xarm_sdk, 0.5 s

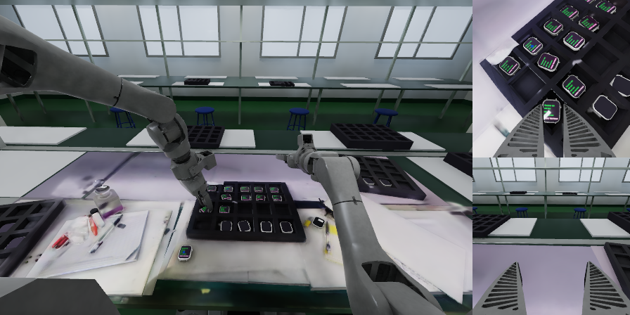R 515 -228 118, 90 -1 -43, 0 -100 1, 119. L 281 134 39, 17 -20 -97, -72 -69 1, 35. Base. Camera -240 24 553, 86 0 -51, 0 -100 1
right.set_servo_cartesian([515.4, -227.9, 118.2, 178.6, -64.4, 1.2])
right.set_gripper_position(844)
left.set_servo_cartesian([281.5, 133.8, 39.0, 179.1, -15.0, -46.2])
left.set_gripper_position(250)
base.move(0.0, 0.0, 0.0)

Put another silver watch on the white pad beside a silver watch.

right.set_servo_cartesian([515.5, -227.9, 118.0, 178.6, -64.4, 1.2])
left.set_servo_cartesian([284.0, 133.6, 31.1, 179.3, -15.0, -46.3])
left.set_gripper_position(249)
base.move(-0.2, 0.0, 0.0)
